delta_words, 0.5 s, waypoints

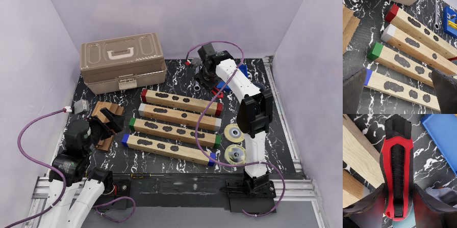R 176 807 618, -3 94 34, 68 -23 69, 36. L -235 694 379, 15 36 92, 85 -52 6, 91. Camera 947, -1 86 51, 100 2 0

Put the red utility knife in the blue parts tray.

R right 103 down 17 away 99 tipaway 7 ccw 38 tipright 6 close 36 L right 0 open 1
